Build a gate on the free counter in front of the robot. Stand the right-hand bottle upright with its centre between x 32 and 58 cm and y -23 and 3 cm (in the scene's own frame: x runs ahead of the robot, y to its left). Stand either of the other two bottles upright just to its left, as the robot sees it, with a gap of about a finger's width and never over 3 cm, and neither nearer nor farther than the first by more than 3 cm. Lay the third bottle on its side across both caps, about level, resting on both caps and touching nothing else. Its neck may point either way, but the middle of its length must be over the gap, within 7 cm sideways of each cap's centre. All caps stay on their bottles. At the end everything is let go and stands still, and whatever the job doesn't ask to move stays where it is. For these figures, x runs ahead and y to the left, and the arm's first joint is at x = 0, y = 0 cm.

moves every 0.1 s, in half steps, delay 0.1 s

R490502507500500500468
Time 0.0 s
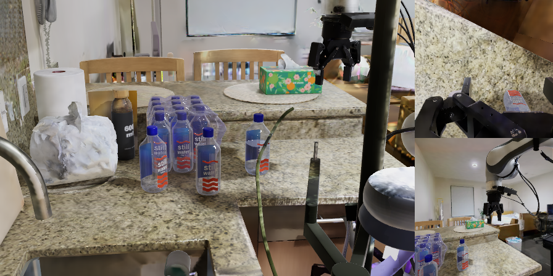C518 R580563547500600498413499451088e642495445

R482504516500502500468
R459510533500504500471
R436516547500506500481
R439512544500506500492
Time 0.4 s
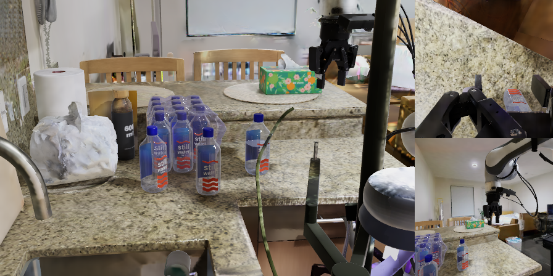C518 R578564549500600499413500452056e640494447

R428512550500508500500
R422510555499508501500
R414510561499510501500
R410512565499510501500
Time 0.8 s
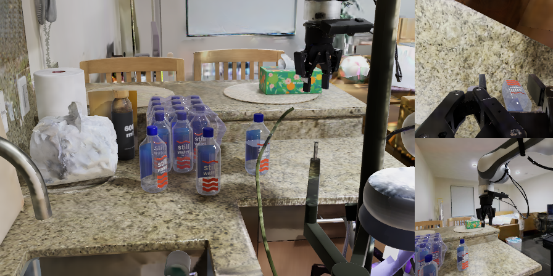C518 R567567557500600500411500454056e634490457

R407514568499510501500
R407516568497510500500
R407514568497510500500
R408514570499510501500
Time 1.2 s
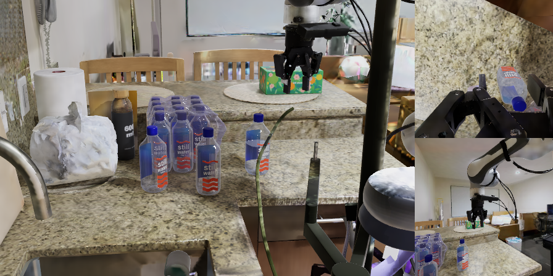C518 R555570565500600500410500457056e627487469

R413512568499510501500
R434508555500508500500
R444506548500508500500
R452502545501508499500
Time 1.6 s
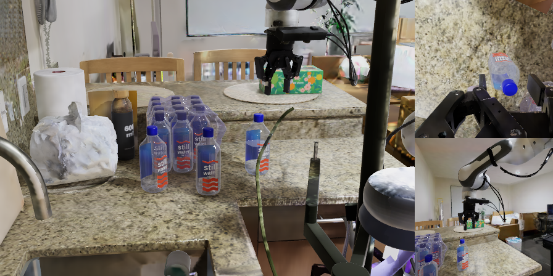C518 R547573571499600499409499459056e621487478

R456500541501506499500
R462500538503506497500
R466500534503506497500
R472500528503506497500
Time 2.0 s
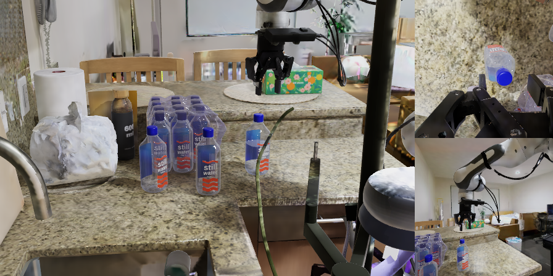C518 R542574576499600499408499461056e618487484

R475498526
R476498524
R476498524
R476498524
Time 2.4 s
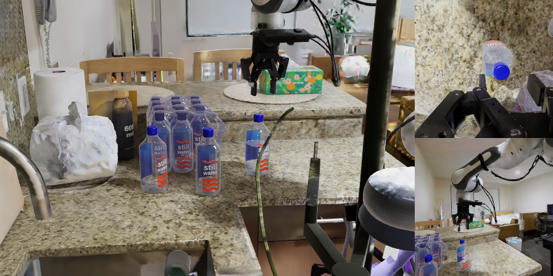C518 R539575578499600499408499461056e616488486

R482498521
R486496517
R489496514
R492494511
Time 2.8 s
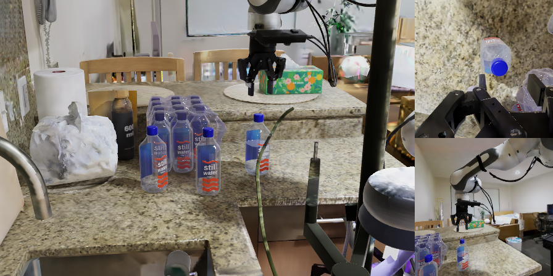C518 R538575579499600499408499461056e615488488

R493494510
R493494510
R494494509
R494498506
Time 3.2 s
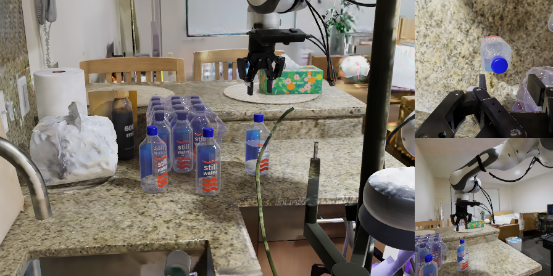C518 R537574580500600500407500462056e615488488

hold
hold
hold
hold
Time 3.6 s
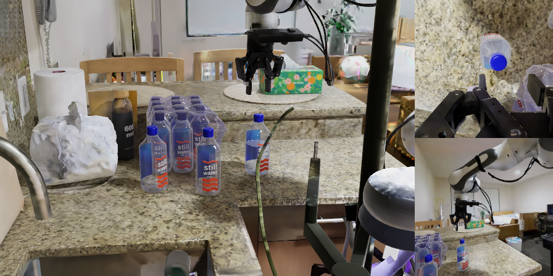C518 R537574580500600500407500463056e614488489

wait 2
R503498497
R503498497
R503498497
R503498497
R503506497
R503514497
R503536497
R504558496500496500500
R503574497
R503576500
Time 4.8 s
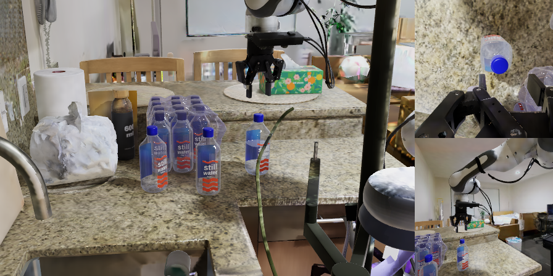C518 R537581580501600499407500462056e614489490

R503568500
R501550501
R501540501
R500534500
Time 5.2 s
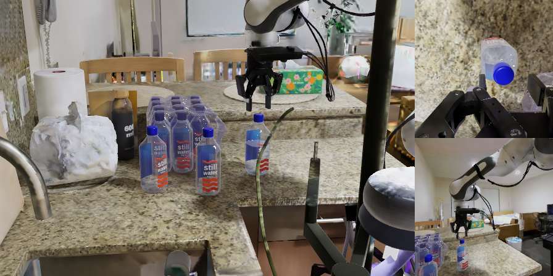C518 R537588580501600499407500462056e613489492

R501530499
R501530499
R503528500
R501528501
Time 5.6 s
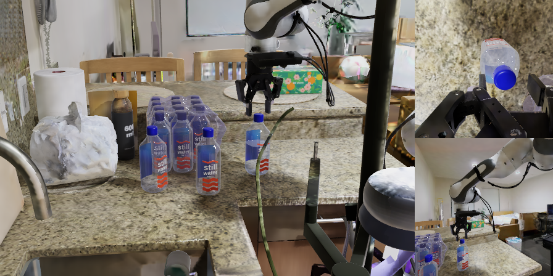C518 R537590580501600499408500462056e612489493

R501528501
R501524501
R500518500
R500514500
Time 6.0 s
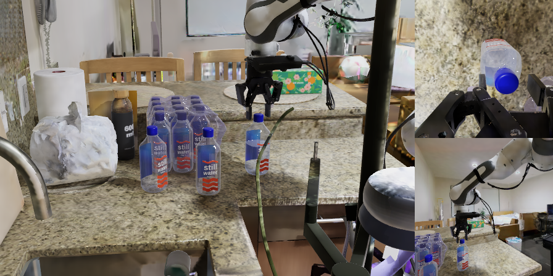C518 R537593580501600499408500462056e612489493

R500510500
R501510501
R503510500
R503508500
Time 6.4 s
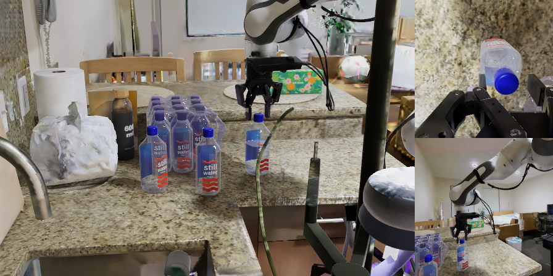C518 R537594580500600500408500462056e612489493

R504504499
hold
hold
R503496500
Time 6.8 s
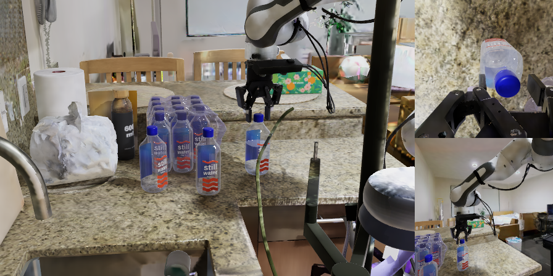C518 R537595580500600500408500462056e612489493

R501496499
R501496499
R501496499
R501496499
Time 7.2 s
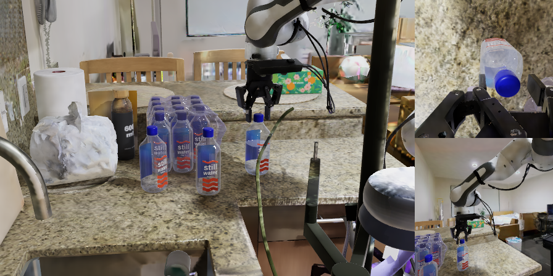C518 R537594580500600500408500461056e612489493

hold
hold
hold
hold
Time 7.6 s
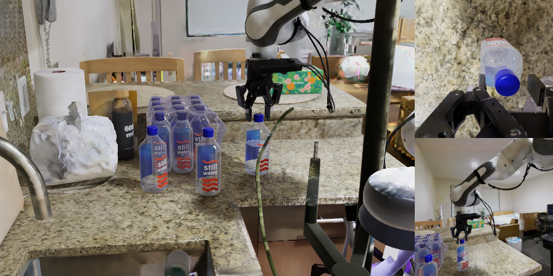C518 R537594580500600500408500461056e612489493

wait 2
R501500499499498501460
R501500499499498501460
R501500499499500501460
R503500500499500501460
